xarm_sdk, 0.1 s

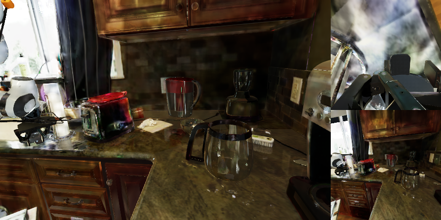R 633 -108 14, 35 9 -93, -24 97 0, 55. Camera -407 -235 371, 82 -51 -28, -54 -84 -6
arm.set_servo_cartesian([633.1, -107.5, 14.0, 179.8, 21.4, -166.3])
arm.set_gripper_position(529)

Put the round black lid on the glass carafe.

arm.set_servo_cartesian([633.0, -107.7, 13.8, 179.9, 21.4, -166.1])
arm.set_gripper_position(139)
